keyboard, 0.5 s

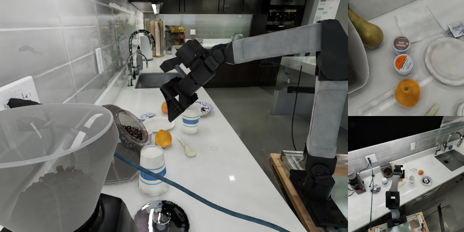R 9 282 623, -62 73 30, 44 0 90, 74. Camera 420, 0 42 91, 100 0 0

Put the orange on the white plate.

> a29 f61 w19 x1
